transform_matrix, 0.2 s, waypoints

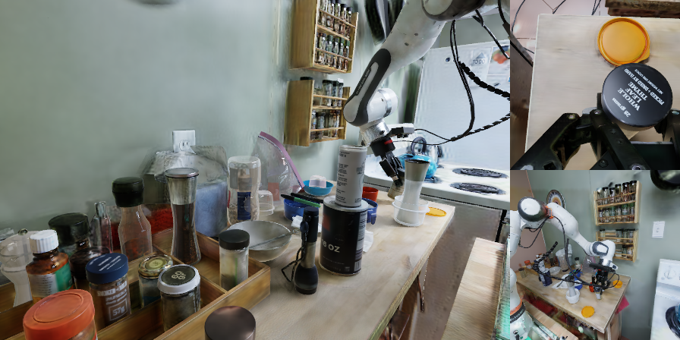R 372 -288 77, -55 3 -83, -1 100 4, 45. Camera 110 721 313, 68 -70 -22, -72 -70 2
matrix: -0.835 -0.009 -0.550 0.372 -0.032 0.999 0.033 -0.288 0.549 0.045 -0.835 0.077; gripper: 0.045

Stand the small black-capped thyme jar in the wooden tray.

matrix: -0.740 -0.008 -0.673 0.375 -0.004 1.000 -0.007 -0.297 0.673 -0.002 -0.740 0.073; gripper: 0.024
